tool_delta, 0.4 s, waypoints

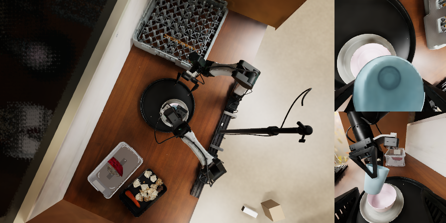R 87 1309 257, -58 6 -82, -82 3 58, 94. L 52 1346 129, -3 86 50, 59 -39 70, 76. Camera 1511, 0 100 9, 100 0 0

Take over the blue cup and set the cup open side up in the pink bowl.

R498502500500500500499 L492489524523516552490
